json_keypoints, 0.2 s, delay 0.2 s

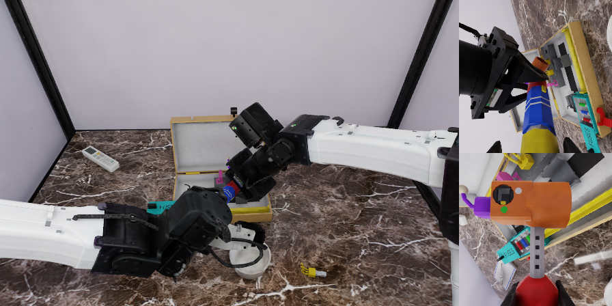R 325 -7 142, 33 44 -84, -55 -63 -55, 30. L 228 32 198, 86 -29 -42, -36 23 -90, 54. Camera -169 -1 663, 76 0 -65, 0 -100 -1
{"right": {"points": [285.5, -59.6, 242.3, 338.7, 8.7, 155.6, 311.4, -22.6, 128.4]}, "left": {"points": [124.6, 67.1, 248.3, 214.5, 40.7, 164.7, 241.2, 23.5, 231.7]}}

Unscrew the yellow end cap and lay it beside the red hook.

{"right": {"points": [285.5, -59.6, 242.3, 335.3, 4.9, 152.2, 314.8, -18.7, 131.8]}, "left": {"points": [124.0, 68.2, 246.5, 213.1, 41.3, 162.2, 239.7, 22.5, 228.9]}}
